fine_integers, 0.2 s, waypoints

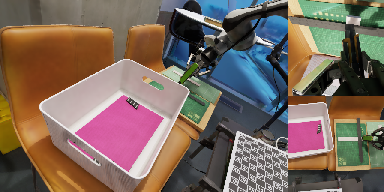R 599 -303 119, 23 63 -75, -97 6 -25, 32. Camera 455 442 440, 33 -73 -60, -77 -57 27
59875,-30283,11922,-17599,17016,3821,3200

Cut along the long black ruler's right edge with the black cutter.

58859,-30147,11626,-17648,17059,3848,22
